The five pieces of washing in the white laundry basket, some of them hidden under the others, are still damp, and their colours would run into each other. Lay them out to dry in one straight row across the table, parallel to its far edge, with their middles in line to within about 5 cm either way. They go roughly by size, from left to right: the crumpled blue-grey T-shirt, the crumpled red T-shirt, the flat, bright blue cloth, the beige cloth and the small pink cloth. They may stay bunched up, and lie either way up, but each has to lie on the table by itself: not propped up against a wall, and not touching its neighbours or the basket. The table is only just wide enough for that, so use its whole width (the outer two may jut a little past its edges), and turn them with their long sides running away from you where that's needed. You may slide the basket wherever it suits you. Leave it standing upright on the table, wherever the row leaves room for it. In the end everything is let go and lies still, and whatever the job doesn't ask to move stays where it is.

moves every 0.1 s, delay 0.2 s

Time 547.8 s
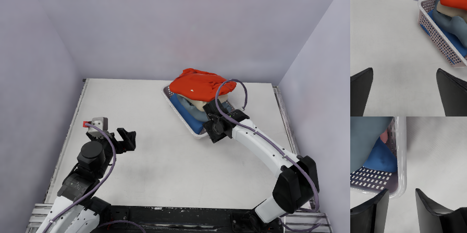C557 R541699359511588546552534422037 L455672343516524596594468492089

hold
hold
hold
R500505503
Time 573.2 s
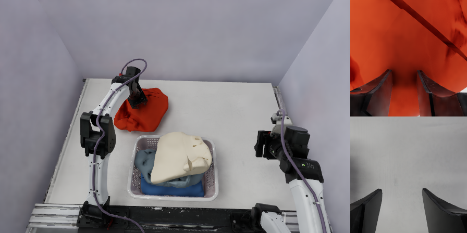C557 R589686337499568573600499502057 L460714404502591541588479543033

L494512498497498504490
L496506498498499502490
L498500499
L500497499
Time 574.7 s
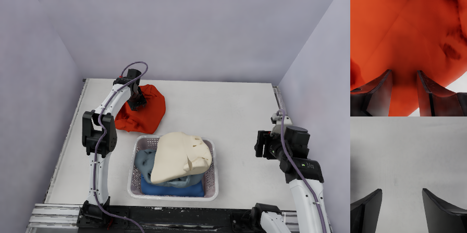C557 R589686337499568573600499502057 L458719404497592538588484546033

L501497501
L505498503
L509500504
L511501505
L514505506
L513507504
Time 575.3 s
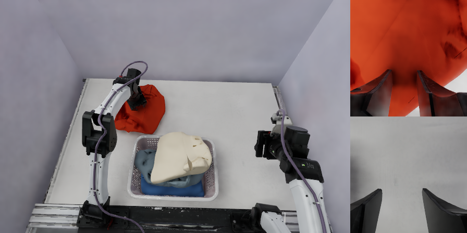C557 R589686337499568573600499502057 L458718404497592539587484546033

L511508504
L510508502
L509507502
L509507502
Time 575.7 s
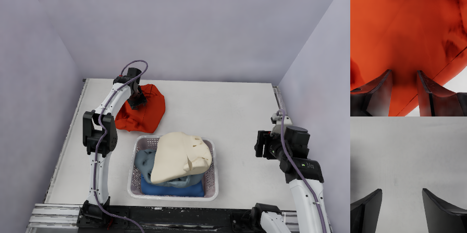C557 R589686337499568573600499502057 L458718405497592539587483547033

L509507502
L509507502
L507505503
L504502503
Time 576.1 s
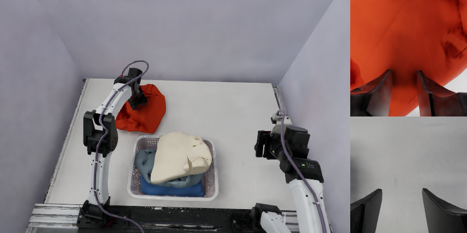C557 R589686337499568573600499502057 L459719405496592538587484547033

L501500503
L500499503
L500500503
L500500502
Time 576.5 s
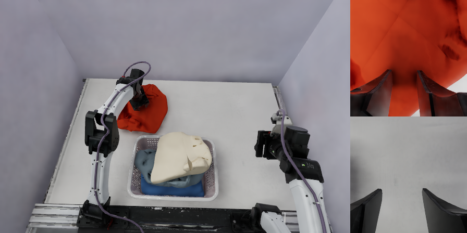C557 R589686337499568573600499502057 L460720405496592538587485546033

hold
hold
hold
hold
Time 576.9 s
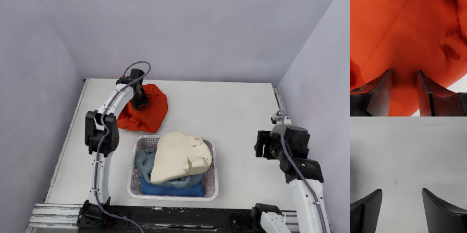C557 R589686337499568573600499502057 L460720405496592539587484546033

hold
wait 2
L500500499500500500515
L500500499500500500515
L500500499500500500514
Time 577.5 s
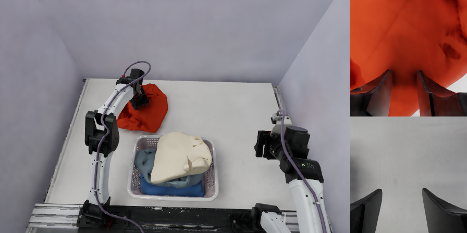C557 R589686337499568573600499502057 L461719405496592539587484546033

hold
L499501498
L498501497
L498501497
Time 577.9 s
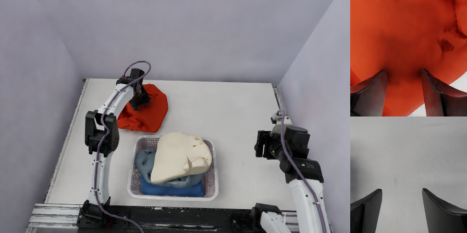C557 R589686337499568573600499502057 L461719406498592540587482546047

L498501497
L499501497
L499501497
L499501498
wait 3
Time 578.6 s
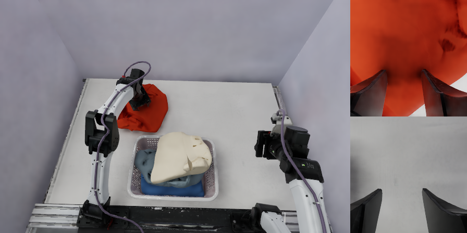C557 R589686337499568573600499502057 L461720405497592540587483546047

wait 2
R494496499499500502500 L499492499
R489491498497500504500 L499485499
R474479495494502508500 L499466496
R460466492491503512500 L500446496
R443458487487505515500 L497427485503502500500
R436459481482509516500 L493419471504504500500
R430469476479513514500 L479434444506510501511
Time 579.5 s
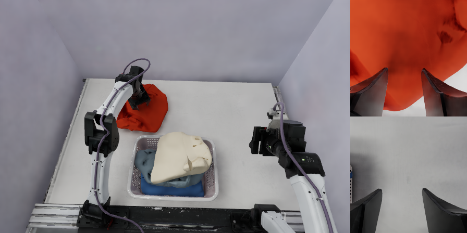C557 R580679338492570571600507505057 L461713404497592538587484546047

R430479473477516511500 L469442427510517501511
R431490472478518507500 L460455418515522502508
R433494474480520504500 L455459433523524502500
R433500477483521502500 L457466445528526505500
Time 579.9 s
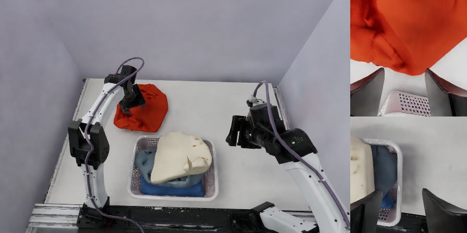C557 R553667334480579558597523503057 L455700384499593536591486539057

R432503479486521500500 L460472447528528508500
R435504482490521499500 L463474448527529511500
R437504484493520498500 L463474448527529514500
R448503487496518497500 L469476455525526515500
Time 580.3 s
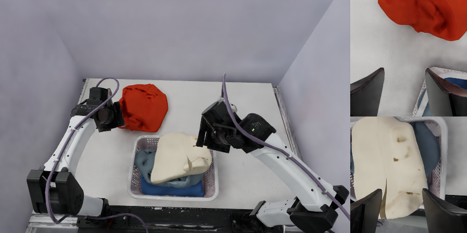C557 R526667328481587546596526489057 L439693359503585552597484520057

R459502490498515497500 L474480461521524515500
R478501494500513496500 L485485476516521512500
R491500497501510495500 L491490486511517510500
R503499499502508495500 L499496495506514506500
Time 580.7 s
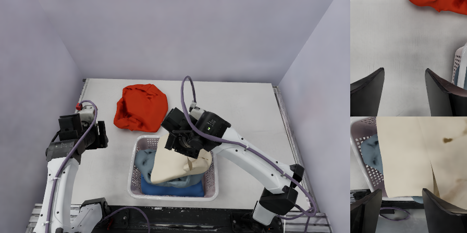C557 R503669325485590542594526477057 L427687342504573569600494501057

R509498500502505495500 L502497500504511503500
R512500500502503495500 L503497502503508501500
R511499501502502495500 L502496503503506500500
R510499501502502495500 L502496503502505500500
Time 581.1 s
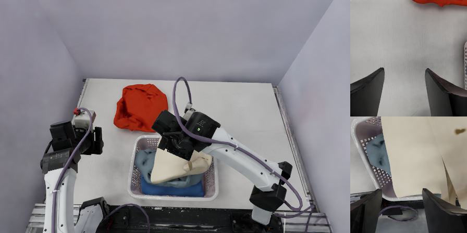C557 R500668324487590542592526472057 L425686339506569572600500492057

R510499501502502495500 L502497502502504500500
R508499501502501496500 L502497502502503500500
R505501500501501497500 L501497502
R503501500 L500497502
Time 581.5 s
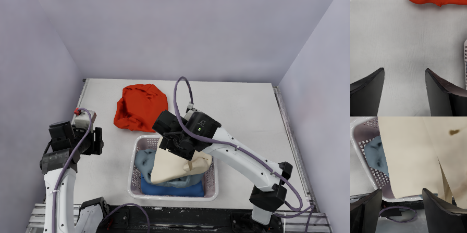C557 R502668324490590543592525471057 L425686339508569572599501488057

L500498502
L500498502
L500498502
L499498502
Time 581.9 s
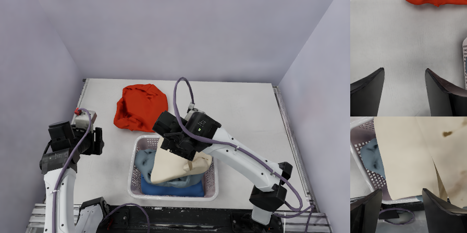C557 R503668324493590544593522470057 L425686339509568572599500487057

L500498502
L500498502
L499498502
L500498501
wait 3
R499502500500495498500
R499503500499491496500
R499508500498480491500
R500513499497470486500
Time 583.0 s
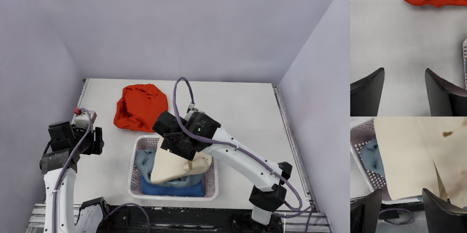C557 R503668324493590544593522471057 L425686340509568573599501487057

R502518497496459482500
R503520495495451479500
R505522495494446479500
R505522496493444480500
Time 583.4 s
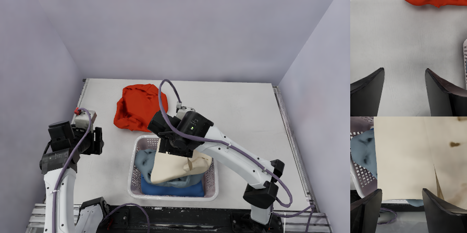C557 R502672324493591541599510495057 L425686340509568573599501487057

R507525495492446481500
R507528495491448482500
R507533495491457484500
R508538494490464486500
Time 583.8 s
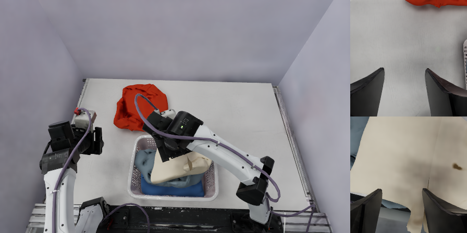C557 R503678323493595532590493543057 L425686340509568573599501487057

R506535495491477490500
R504529495493485493500
R501518497495492497500
R500512497496495499500
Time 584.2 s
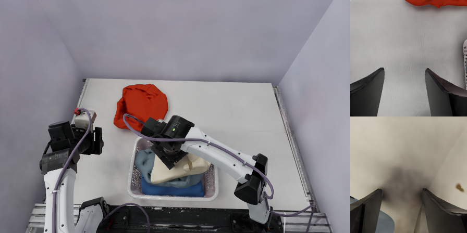C557 R505687321498597523571485569057 L425686340509568573599501488057

R500508497496497500500
R501508496496498500500
R502508496496498499500
R502507496496498499500
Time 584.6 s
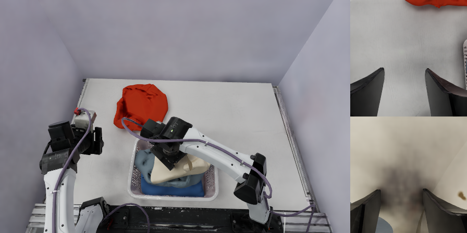C557 R505689321498597522568485571057 L425686340509568573599501488057

R502505497497498500500
R501503498
R501502499
R502499499
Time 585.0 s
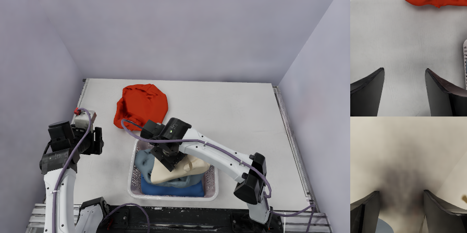C557 R505691321499598520567486573057 L425686340509568573599501488057

R502498499
R502498499
R502498499
R502498499
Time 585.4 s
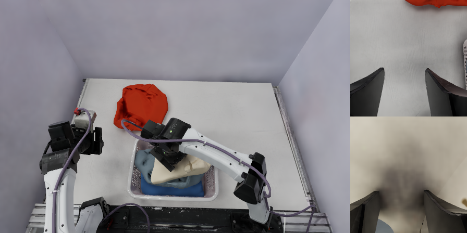C557 R505691321498598519567487573057 L425686340509568573599501488057

R502497499
R502497499
R502497499
R503503498
R504508498
R504511497
R502514498
R501514499
R501513499499501497500
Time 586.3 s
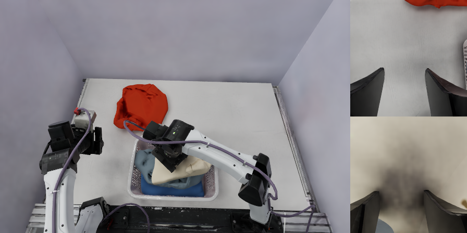C557 R506692320495598520567488573057 L425686340509568573599501488057

R501512500498501496500
R502512499498501495500
R502512499498501495500
R502512499498501495500
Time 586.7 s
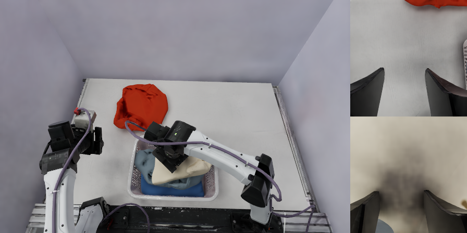C557 R506692320494598521567488573057 L425686340509568573599501488057

R501512499498501496500
R501512500498501496500
R500511500499500496500
R500511500499500496500
R500510500499500497500
R500510500499500497500
R500510500499500497500
R501510500499500496500
R501510499498500496500
R501510500498500496500
R500510500499500497500
R500510500499500497500
R500510500499500497500
R501510500499500497460
R501510500499500496460
R501510499498500496460
R500509498498500497463
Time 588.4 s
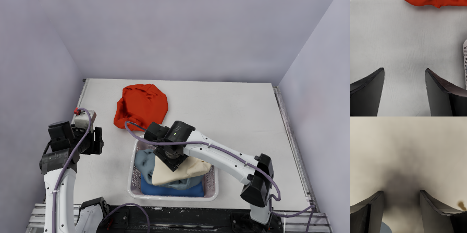C557 R506693320495598521567487573042 L425686340509568573599501488057

R500508499498500498463
R499507499499500498464
R499502500500500499490
R499496500500500500490
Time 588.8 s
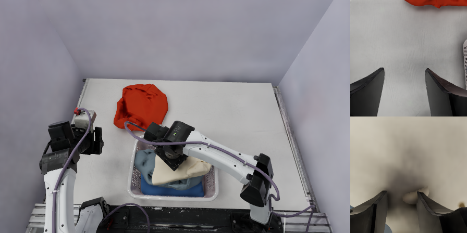C557 R506693320496598520567488573037 L425686340509568573599501488057

R498485501502499503490
R498475502503499506490
R499457504506498510490
R501441507508498514490
R503424510511497518490
R505410512514496522490
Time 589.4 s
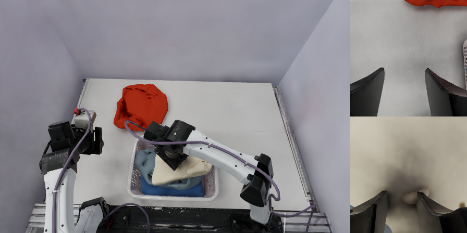C557 R506691320495598520567488573037 L425686340509568573599501488057

R505408511516496523490
R507413508516496522490
R507431504513497517490
R506447504511497513490
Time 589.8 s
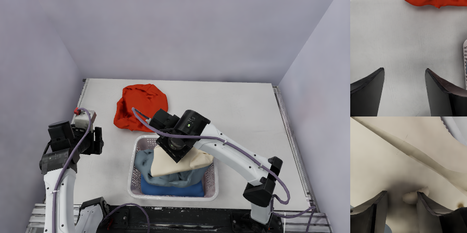C557 R507675323484595527567491573037 L425686340509568573599501488057

R504460505509498511490
R502467505508498510490
R501469505508499510490
R500469504508499510490
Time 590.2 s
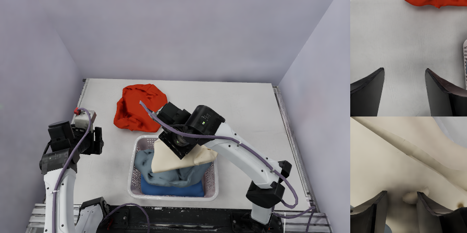C557 R508667323478593530567491574037 L425686340509568573599501488057

R498469504508499510490
R498469504508499511490
R498472504508499510490
R500480503506499507490
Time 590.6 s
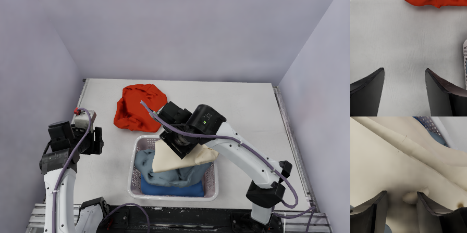C557 R509665323477592531567491574037 L425686340509568573599501488057

R499486504505500505490
R496493505503500503490
R496499505
R497503504
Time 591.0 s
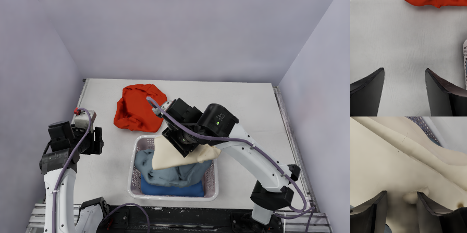C557 R509659323471589535566492575037 L425686340509568573599501488057

R498504503
R498504502
R499505501
R499505501
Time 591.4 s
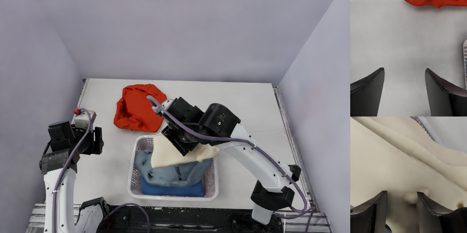C557 R508658324469588537566492574037 L425686340509568573599501488057

R499505500
R499505500
R499505500
R499505500
R499504500
R500503500
R500502500
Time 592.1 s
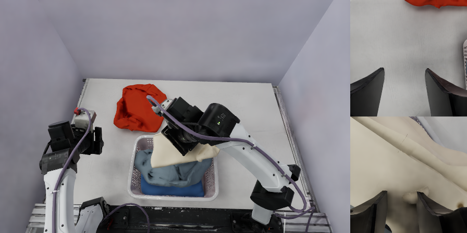C557 R508658324470588537566492574037 L425686340509568573599501488057

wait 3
R505500504
R510499509
R522498522500502499490
R532496532
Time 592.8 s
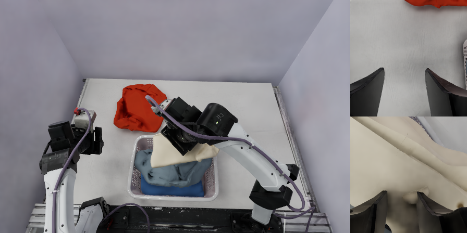C557 R509659325471588537567491574037 L425686340509568573599501488057

R545495542500501500490
R553495547500500500490
R557495548501499501490
R557494546502497502490
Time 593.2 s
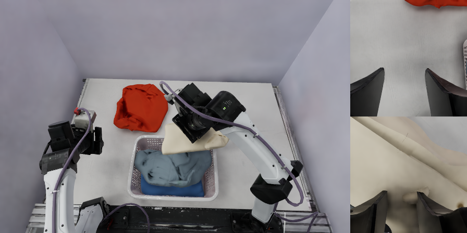C557 R520661338477590538572489569037 L425686340509568573599501488057

R556498543502496502490
R554502542502495503490
R553507542502495503490
R552511543502495502490
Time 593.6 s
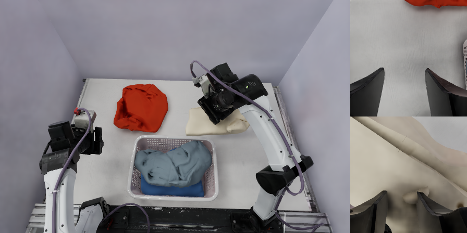C557 R542663355482591538577488563037 L425686340509568573599501488057

R549516546502495502490
R546522549501495502490
R540531554500495503490
R536534558501495503490
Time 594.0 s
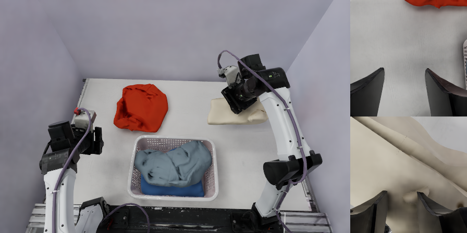C557 R564667368486590540580487559037 L425686340509568573599501488057

R527534562504496504490
R521533565507496504490
R513537556507496504490
R509541547507497504490
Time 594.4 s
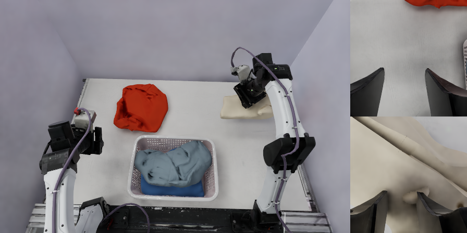C557 R580682384488593536581489557037 L425686340509568573599501488057

R503545522505496504490
R498550503503496504490
R494547489502496504490
R492527487506496505490
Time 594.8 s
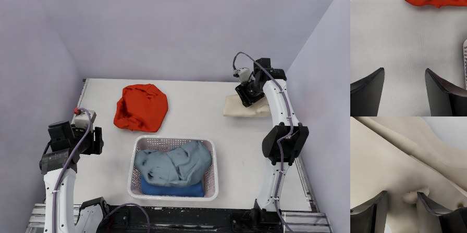C557 R586701395489593535582489557037 L425686340509568573599501488057

R491511500510496505490
R491505509511496505490
R491500514511497505490
R491500511508497505490
